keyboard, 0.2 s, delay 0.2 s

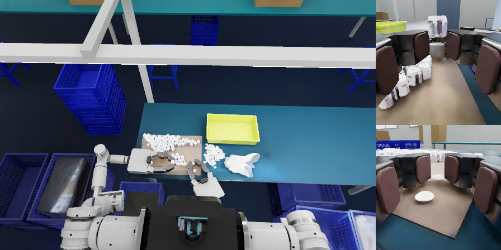R 17 1305 574, -42 2 91, 91 4 41, 23. L -103 1259 541, 100 0 -8, -8 4 -100, 26. Camera 1332, -1 83 55, 100 1 0

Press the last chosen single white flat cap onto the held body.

R> d1 f2 s3 k1 q2 x1
